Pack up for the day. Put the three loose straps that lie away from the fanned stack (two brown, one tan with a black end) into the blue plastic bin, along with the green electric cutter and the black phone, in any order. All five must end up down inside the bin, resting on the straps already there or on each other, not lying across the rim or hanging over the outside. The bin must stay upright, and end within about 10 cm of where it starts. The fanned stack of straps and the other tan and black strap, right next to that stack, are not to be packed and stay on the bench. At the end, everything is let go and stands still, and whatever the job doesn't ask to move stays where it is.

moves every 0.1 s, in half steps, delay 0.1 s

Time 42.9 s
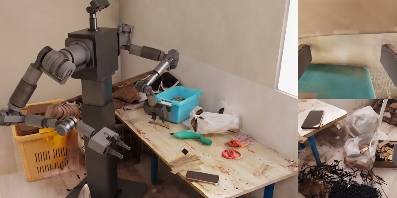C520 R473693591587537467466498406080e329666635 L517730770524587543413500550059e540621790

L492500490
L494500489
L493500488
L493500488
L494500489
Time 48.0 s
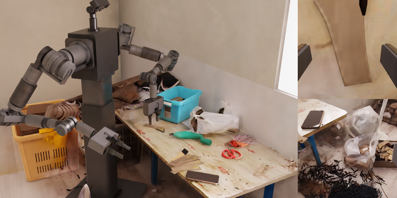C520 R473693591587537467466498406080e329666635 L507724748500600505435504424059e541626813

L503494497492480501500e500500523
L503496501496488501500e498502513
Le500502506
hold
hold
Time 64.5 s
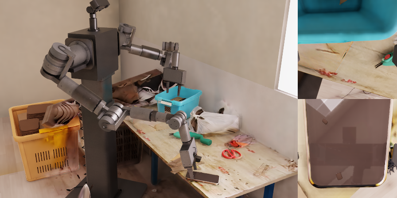C520 R556727601525597492470500405080e460654626 L539679762494600493578500437080e538625842

R498506501
R498506501
R500506500
R500506500
R500506500
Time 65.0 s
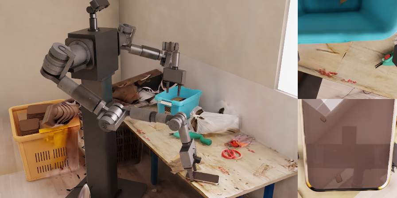C520 R555729601524597492470500404080e460654626 L539679762494600493578501437080e538625842

R500506500
R500506500
R499504498
hold
hold
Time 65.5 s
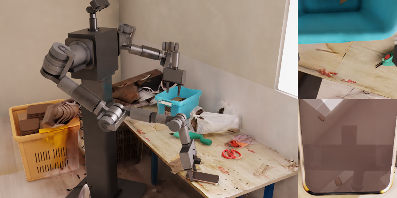C520 R555730601524597492471500404080e460654626 L539679762494600493578501437080e538625842

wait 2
R500500500500500500476
R500500500500500500476
R500500500500500500484
R500500500500500500484
R500500500500500500484
R500488500
R500476500
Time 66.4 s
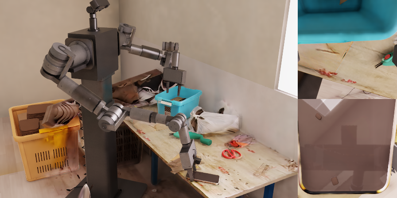C520 R555730601524597493470500404073e460654626 L539679762494600493578500437080e538625842

R501476502
R502486499
R502496499
hold
hold
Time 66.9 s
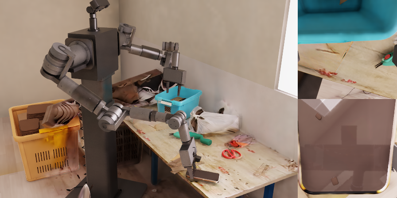C520 R555727601524597492470500405073e459654626 L539679762494600493578500437080e538625842

R500496511500496500490e497504503
R498486537499482498490e491512510
R495476574497464499490e482524519
R487468615496448499490e474532528
R474460658495432498490e468538535
R452458696497418497490e460544538
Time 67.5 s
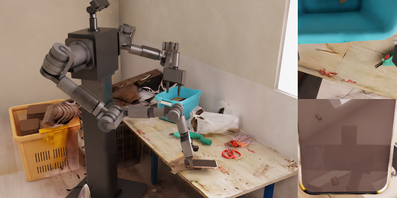C520 R553720620527596499501499400073e456659630 L539679762494600493578501437080e538625842

R423462722497406499490e456544537
R395468727499402498490e455540535
R373474714500406500490e457536533
R367480680500416500490e462530529
R385486635500434500490e470522522
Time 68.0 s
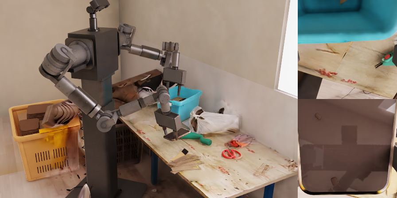C520 R529711675519596520576498436073e446669639 L539679762494600493578501437080e538625842

R425494580500460500490e481514513
R470498530500484500490e493504505
R495500504
hold
hold
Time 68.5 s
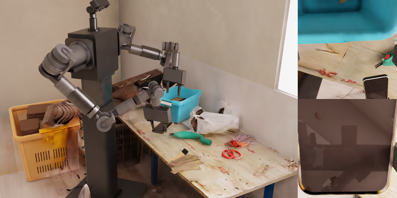C520 R516710689513596524590499457073e441672642 L539679762494600493578501437080e538625842

hold
R491524535500494500490e495502515
R465576608499484503490e481506547
R436612659498474505490e473508572
R436592636498478505490e476504562
R464540564499490504490e489500529
R489508517
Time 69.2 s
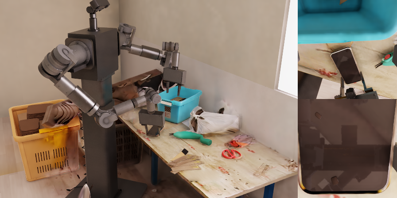C520 R506727715507597524595500470073e437673652 L539679762494600493578500437080e538625842

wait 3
R500502500
R500502500
R500504500
R500506500e510498481
R500506500e513498478
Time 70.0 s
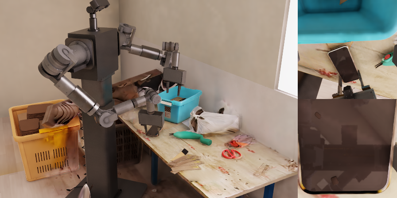C520 R505728716507597525596501471073e437673653 L539679762494600493578500437080e538625842

R504506494
R501504497
R500504500
R500504500
Re512498481
